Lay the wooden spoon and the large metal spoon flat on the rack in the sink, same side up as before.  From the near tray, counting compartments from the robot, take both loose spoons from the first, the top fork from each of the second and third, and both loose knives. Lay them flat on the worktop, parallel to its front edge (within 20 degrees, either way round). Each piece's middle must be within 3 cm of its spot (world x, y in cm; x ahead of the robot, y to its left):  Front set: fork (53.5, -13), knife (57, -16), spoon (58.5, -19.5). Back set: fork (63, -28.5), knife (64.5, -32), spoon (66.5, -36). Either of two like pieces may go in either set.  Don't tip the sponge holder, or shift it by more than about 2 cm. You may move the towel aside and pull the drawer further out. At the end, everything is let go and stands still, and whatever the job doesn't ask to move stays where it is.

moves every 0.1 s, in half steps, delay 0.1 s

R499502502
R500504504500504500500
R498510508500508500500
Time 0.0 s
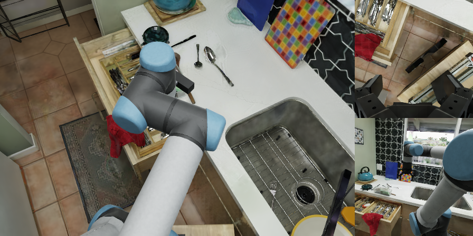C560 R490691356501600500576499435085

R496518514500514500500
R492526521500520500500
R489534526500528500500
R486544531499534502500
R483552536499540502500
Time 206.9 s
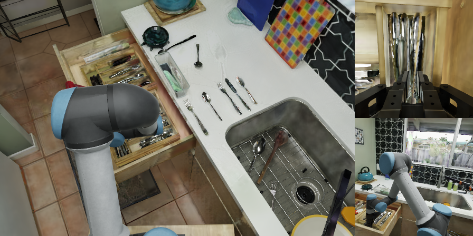C560 R430804397488599493412486455013

R500496504
hold
hold
hold
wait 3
R499502497500500500487
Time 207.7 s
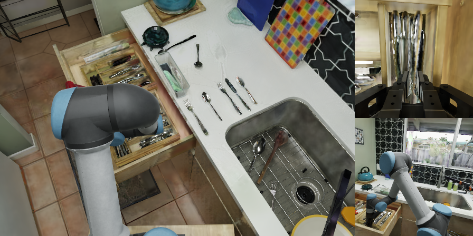C560 R430803398488599494412486455013

R499502497500500500487
R499502497500500500487
hold
R499502497500500500495
hold
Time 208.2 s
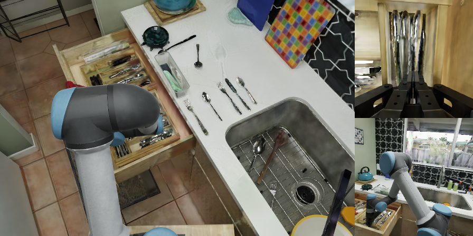C560 R430803398488599494412486455001

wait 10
R507506504502500492499
R518514508509500480499
R522516513514500473499
R521514512512500475499
R514508511510500483499
R508504507506500490499
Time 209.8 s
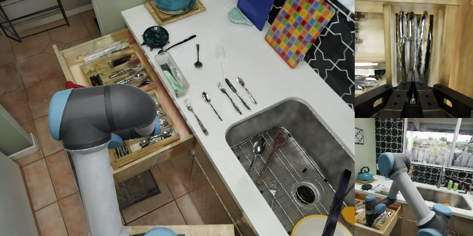C560 R432805398497600498411496454001

R504500505503500495499
R502500504
hold
hold
hold
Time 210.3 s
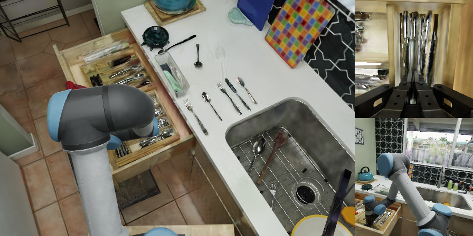C560 R433805399500600499411500454001

hold
hold
R500502500
R500504500
R500506500
R500506500
R500504500
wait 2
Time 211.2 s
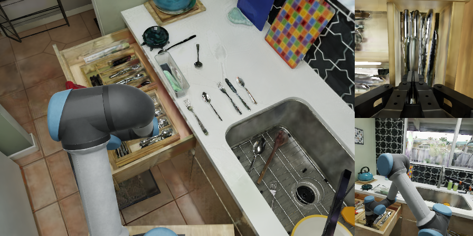C560 R432806399500600500411500454001

hold
hold
hold
R499502497
R499502497
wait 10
R499504497
R499504497
R499504497
R499504497
R499504497
R500504496
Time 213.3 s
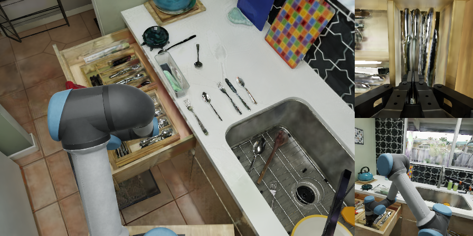C560 R432806400500600500411500454001

R500504496
R500504496
R500504496
R500504496
R500504496
R500504496
R497504494499500502499
R493502491497500505499
R490502489496500507499
R487502487495500509499
R488502488494500506499
R488502488494500506499
R489502487494500506499
R491502488494500506499
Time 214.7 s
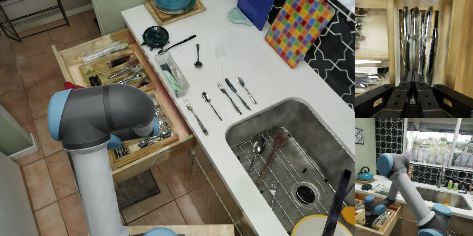C560 R431806399497600499411497454001

R493502489
R496502491
R498502492
R500502493
R501498494
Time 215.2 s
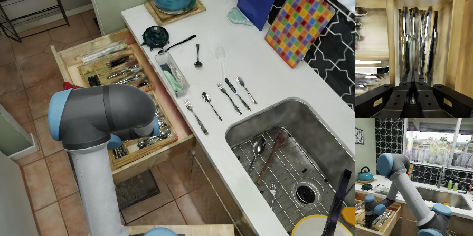C560 R430806398495600498411494454001

R501494494
R501490494
R503486495
R504484498500500500514
R504480500500500500512
R504484500502500501512
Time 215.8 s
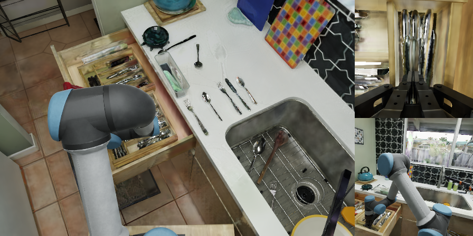C560 R430805398495600497411494454001

R503486499500500500512
R502490501
R502492501
R502492501
R503492502
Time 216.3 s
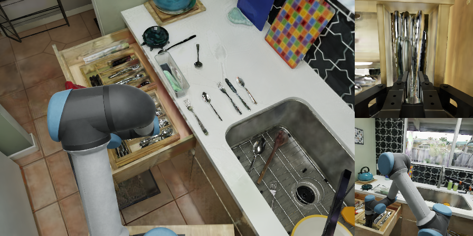C560 R430804398495600496411494454013

R501492503
R502494501
hold
hold
hold
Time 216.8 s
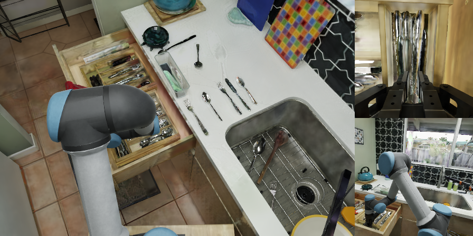C560 R430803398495600497411494454013

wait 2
R503506502503500495500
R509514508508502486500
R510516511511504481500
R509516508509504484500
R504512505507502488500
R501510503504502493500
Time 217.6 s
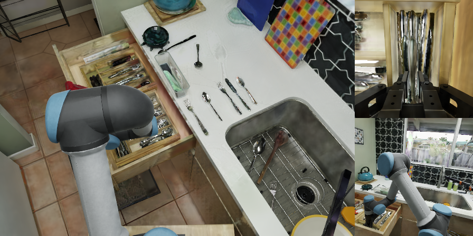C560 R432804399502600501410502455013

R499508502
R498506499
R498506499
R498504499
R497504501
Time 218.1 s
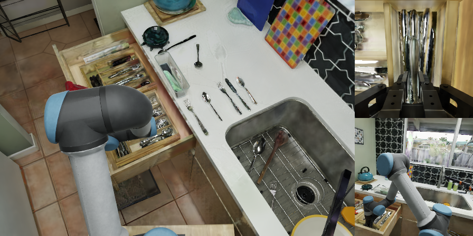C560 R432805399503600502410504456013

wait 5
R501500498
R499502497
R499504497
R501506498
R501506498
R501506498
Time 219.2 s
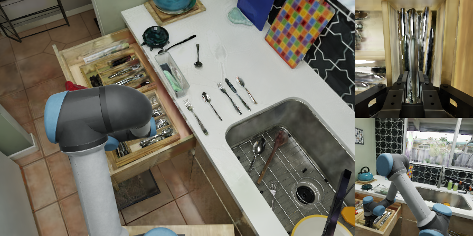C560 R432805399503600502410504456013

R500506500
R500506500
R500504500
hold
hold
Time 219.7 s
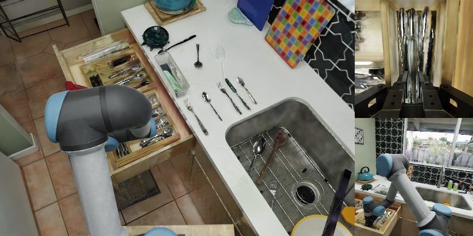C560 R432806399503600502410504456013

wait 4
R498500499498500503500
R498500499496500507500
R497500498495500509500
R497500498494500510500
R497500498493500512500
R497498498493500512500
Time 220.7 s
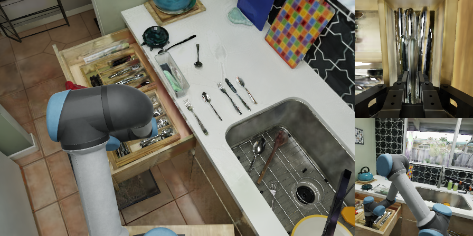C560 R431807399499600500410499456013

R497498498493500512500
R495498497495500513500
R497498498496500511500
R497498498496500507500
hold
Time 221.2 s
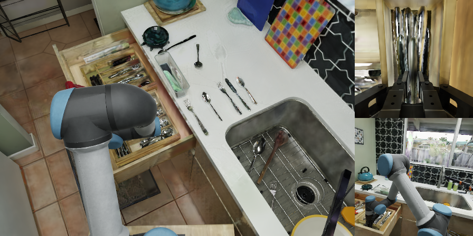C560 R430807399493600497411492456013

hold
hold
hold
hold
hold
R501498498500500500487
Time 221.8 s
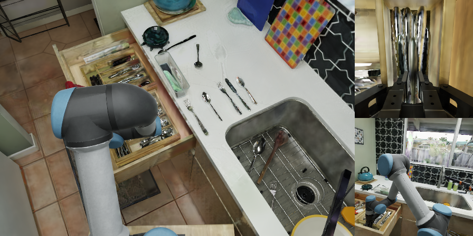C560 R430807399492600496411491456013

R501498498500500500487
R501498498500500500487
hold
R501498498500500500489
R501498498500500500489
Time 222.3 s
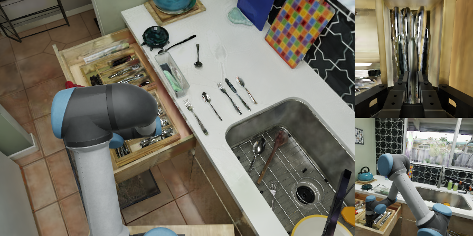C560 R430806398492600496411491456011

R501498498500500500489
R500500500
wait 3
R500498500
R500496500
R500490500
R500486500
R502476501
R502470501
R505462503
R509456505
R517454510502500497490
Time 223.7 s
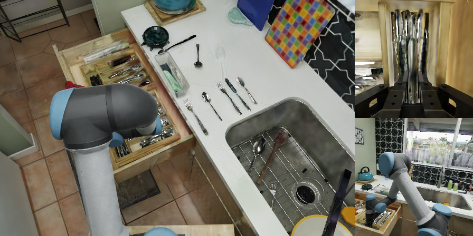C560 R431803399492600496411491456011

R522454513
R532464517503498495490
R536472517503498495490
R538480518504498493490
R538486518504500493490
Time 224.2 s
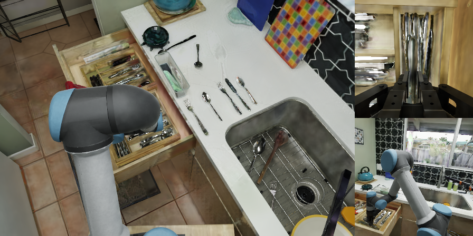C560 R435797400494600497411493455011

R536490517503500495490
R532494517503500495490
R530496516
R527496514
R524498514503498495490
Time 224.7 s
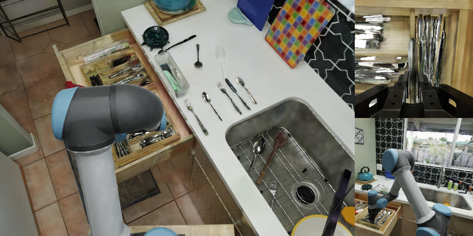C560 R439797402496600498411496455011

R522498513
R520500514
R518502513
R516502512
R514504511502500497490
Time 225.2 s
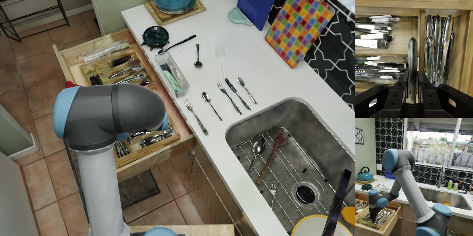C560 R442797404498600498411497454011

R516504509
R514504508
R512504507
R510506506
R509506505
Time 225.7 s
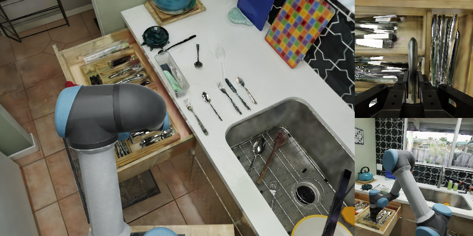C560 R444797405499600499411498454011

R509508505
R509508505
R509508505
R509508505
R509508505502500497490
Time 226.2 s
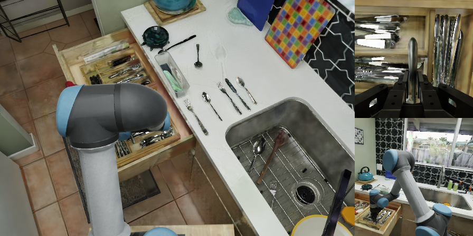C560 R445798405499600499411498454011

R506508506
R504508505
R502508504
R501510503
R501508503
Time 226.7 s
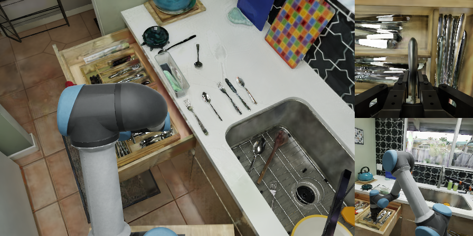C560 R445798406500600500411500454011

R502508501
R500506500
R500504500
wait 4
R500502500500500500514
R499500502500500500512
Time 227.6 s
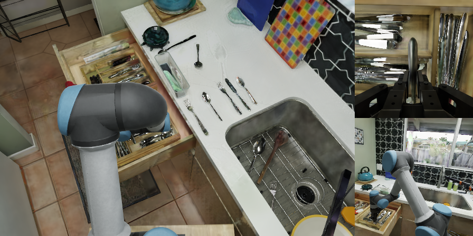C560 R445799406500600500411500454011

R499500502500500500512
R499500502500500500512
R499500502500500500509
hold
hold
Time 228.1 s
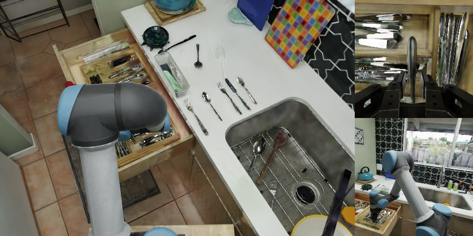C560 R445799406500600500411500454023

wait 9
R503502499
hold
R503504499
R502504501
R502506501
R502508501
R503506502
R503506502
R503506502
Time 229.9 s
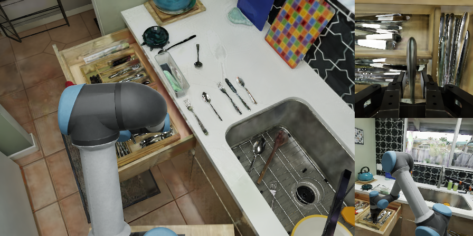C560 R445801405500600500411500454023

R502506504
R502504504
R502502504
hold
hold
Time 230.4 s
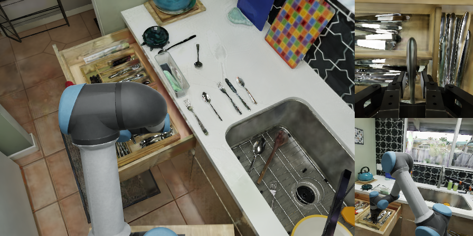C560 R446801406500600500411500454023

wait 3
R500500500500498500477
R500500500500498500477
R498500499500500500477
hold
R498500499500500500487
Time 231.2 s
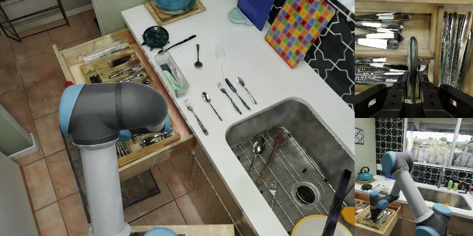C560 R446801406500600500411500454011

R499500497500500500488
R499500497500500500488
R499500497500500500488
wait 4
R501492498
R502484497
R505462496
R508442495
R513408494
R517382491
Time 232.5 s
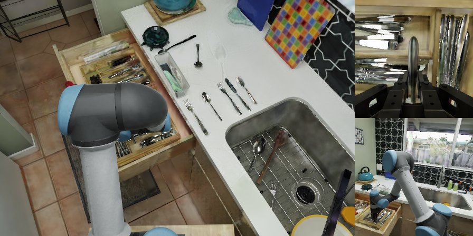C560 R446798405500600500411500454011

R519362491
R520348489
R523342488
R524338486
R518376490
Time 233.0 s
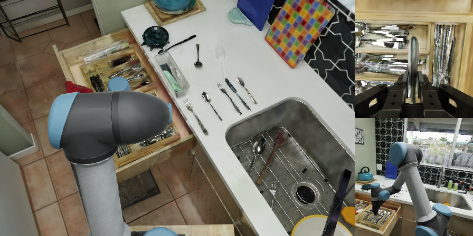C560 R449779404500600500411500454011

R514414492
R508450495
R505472499
R504484500
R503490499
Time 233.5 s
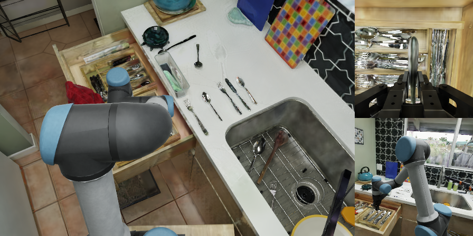C560 R450767403500600500411500454011

R502492501
R502496501
hold
hold
hold
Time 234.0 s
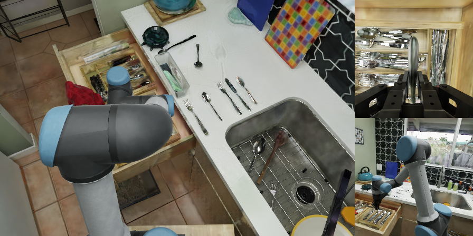C560 R451765403500600500411500454011

hold
R520496498
R571478491
R641454474
R712432448
R684442451
R717434424
R726432396
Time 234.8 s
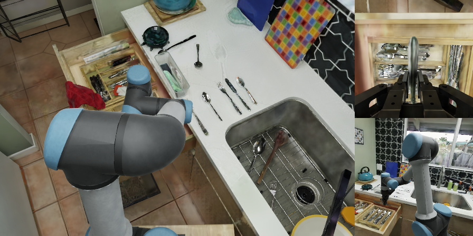C560 R474758398500600500411500454011

R680446411
R679448394
R655458391
R626466405
R586478430
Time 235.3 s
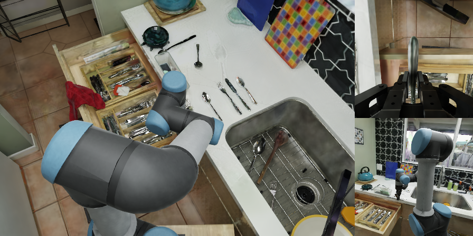C560 R503749383500600500411500454011

R550488455
R524494475
R510498487
R504500493
hold
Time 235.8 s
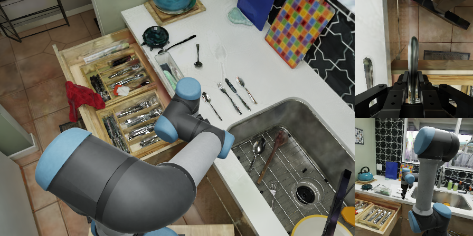C560 R509748377500600500411500454011

hold
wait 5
R512502519
R551512560
R598530609
R644552650
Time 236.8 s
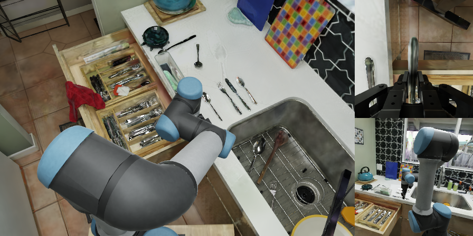C560 R512749381500600500411500454011

R666568663
R651568642
R611554600
R569536559
R540522531
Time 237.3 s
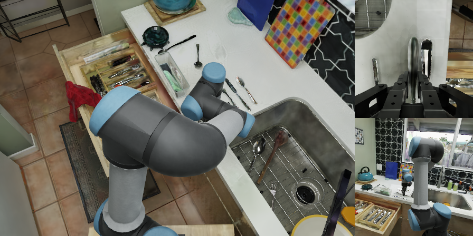C560 R531756400500600500411500454011

R521510515
R512506507
R508502502
R506502501
hold
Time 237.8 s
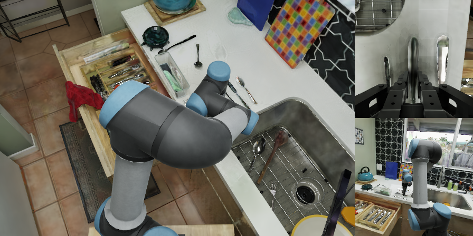C560 R534758403500600500411500454011

hold
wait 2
R494508506
R491518511
R490522513
R490520513
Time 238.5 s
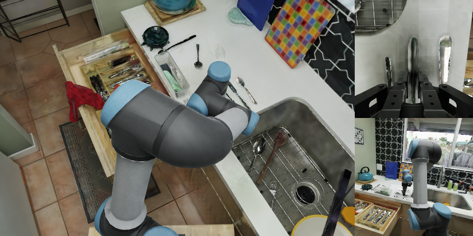C560 R534760404500600500411500454011

R492514509
R494508506
R495504504
R496502502500500500514
R497500501500500500511
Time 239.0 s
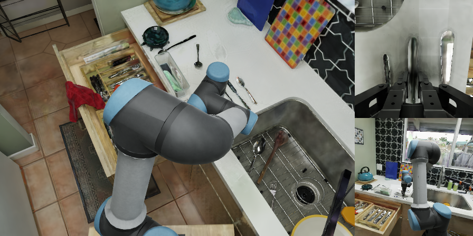C560 R534761405500600500411500454011

R497500501500500500511
R500500500500500500511
R500500500500500500507
hold
hold
